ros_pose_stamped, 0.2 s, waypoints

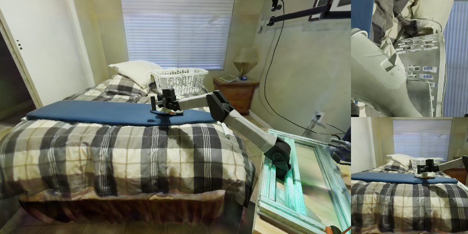R 684 -219 236, 76 -63 -14, 12 -8 99, 26. Camera 129 558 572, 48 -75 -46, -84 -54 1
pose: {position: {x: 0.6842, y: -0.2189, z: 0.2355}, orientation: {x: 0.681, y: 0.325, z: 0.273, w: 0.596}}
gripper: {position: 0.0257}

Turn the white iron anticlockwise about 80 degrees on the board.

pose: {position: {x: 0.6820, y: -0.2192, z: 0.2566}, orientation: {x: 0.676, y: 0.312, z: 0.282, w: 0.605}}
gripper: {position: 0.0000}
